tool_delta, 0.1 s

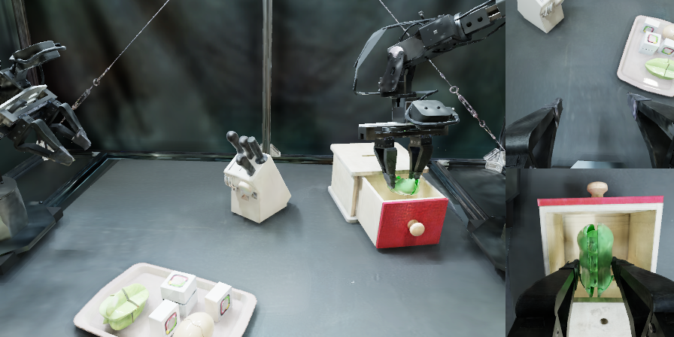R 268 314 667, 6 96 -29, -99 2 -13, 30. L -285 235 619, 76 65 1, 2 -1 -100, 69. Camera 416, 0 40 92, 100 0 0

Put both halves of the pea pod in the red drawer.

R491496518506481501489 L500500500
